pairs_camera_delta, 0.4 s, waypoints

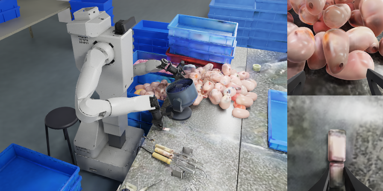R 116 213 1718, 31 82 48, -17 55 -82, 21. L 327 -149 2068, 85 47 25, -10 59 -80, 89. Camera 1166, 0 -83 -56

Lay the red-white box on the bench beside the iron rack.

R: position x=+5 y=+3 z=-1 rotation rx=+0.1 ry=+1.0 rz=-0.5 grip=+17 | L: position x=+0 y=+0 z=+0 grip=+1
